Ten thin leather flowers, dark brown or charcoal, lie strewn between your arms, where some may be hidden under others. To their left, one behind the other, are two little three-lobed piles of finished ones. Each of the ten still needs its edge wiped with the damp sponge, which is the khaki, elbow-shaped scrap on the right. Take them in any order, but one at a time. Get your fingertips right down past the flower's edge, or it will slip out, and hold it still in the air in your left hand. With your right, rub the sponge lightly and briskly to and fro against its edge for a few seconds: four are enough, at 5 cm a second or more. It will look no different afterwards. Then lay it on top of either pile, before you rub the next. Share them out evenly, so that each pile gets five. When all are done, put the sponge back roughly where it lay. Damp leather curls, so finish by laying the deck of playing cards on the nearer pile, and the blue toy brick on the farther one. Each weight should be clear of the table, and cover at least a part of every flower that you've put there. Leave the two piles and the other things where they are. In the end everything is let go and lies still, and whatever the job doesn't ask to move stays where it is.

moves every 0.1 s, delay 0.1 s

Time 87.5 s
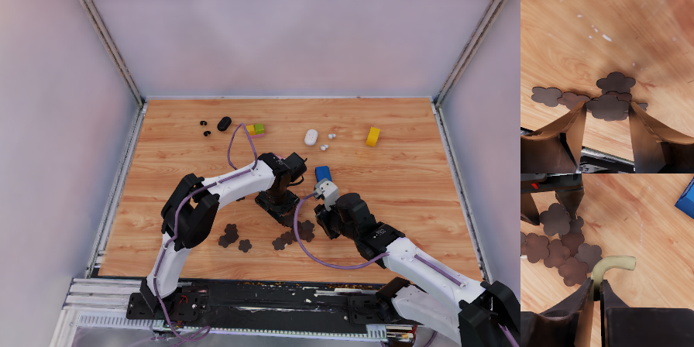C559 R527725344450563560576499565008 L508733355504600503570494571040

R465506502502502501492 L479482522495503503490
R467501504504502502492 L480492516493503504490
R470497506505502504492 L483494511494504503490
R479495507505503504492 L488491506496503501490
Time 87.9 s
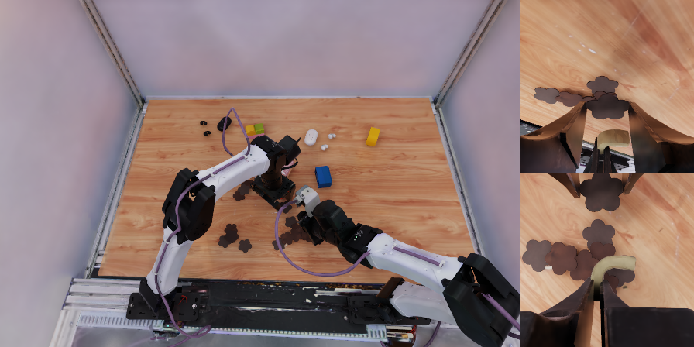C559 R518729342450565557575499567009 L504731361502600500570498571040

R484496510504503503492 L492488503497502500490
R485496512503502502492 L494488502
R484496511503501502492 L496488503
R485497509503500502492 L496490503
